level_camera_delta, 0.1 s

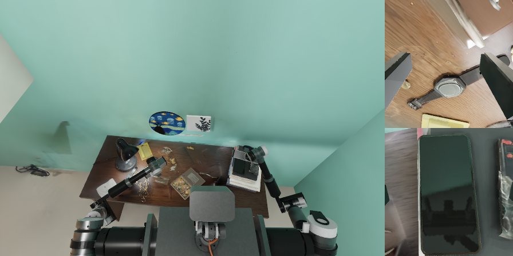R 351 1092 625, 15 86 48, 96 0 -29, 82. L -209 1226 582, -4 97 24, -80 12 -59, 49. Camera 1281, 2 79 62, 100 -3 0

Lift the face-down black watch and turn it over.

R500500500500500500500 L490498508510532506499
